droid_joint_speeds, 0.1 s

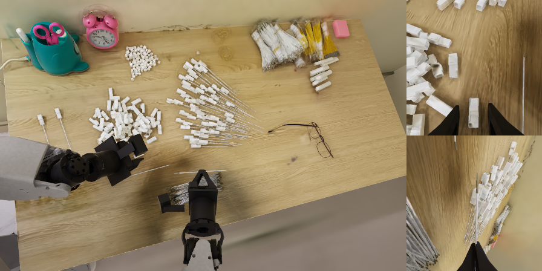R joints -30 -57 64 92 50 6 3, 605 -211 59, 66 56 -50, 20 51 84, 1. L joints 5 13 -45 -98 40 38 -42, 514 -63 14, 70 -17 -69, -24 -97 -1, 28. Camera 407 -173 776, 35 5 -94, 72 -65 24

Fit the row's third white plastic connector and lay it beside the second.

[0.00, 0.00, 0.00, 0.00, 0.00, 0.00, 0.00, 1.00, -0.01, 0.01, -0.01, 0.02, -0.01, -0.02, 0.01, 1.00]
